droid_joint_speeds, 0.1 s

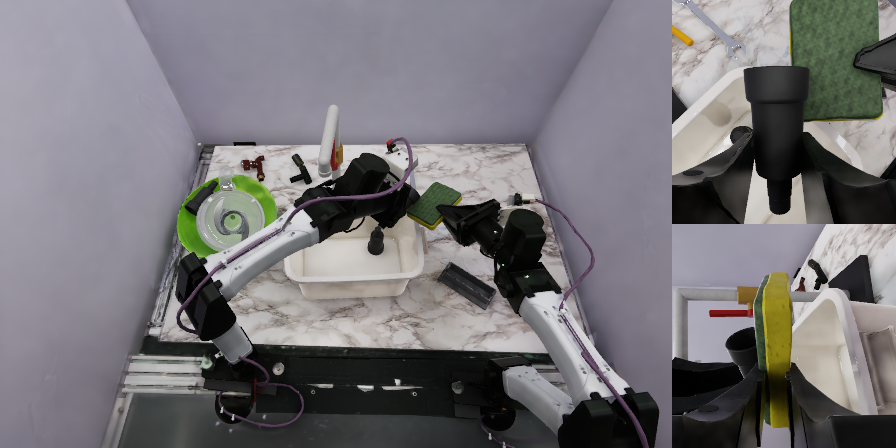R joints 12 58 41 5 -17 75, 325 -149 278, 85 49 -20, -8 -26 -96, 13. L joints -47 93 91 -28 -1 -9, 323 -40 289, 61 -62 -50, -66 -74 12, 37. Camera -162 30 974, 53 8 -85, 10 -99 -3

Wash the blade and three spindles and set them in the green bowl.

[-0.30, -0.52, -0.10, -0.31, -0.13, -0.05, 1.00, -0.02, 0.03, 0.01, -0.10, -0.28, 0.31, 1.00]
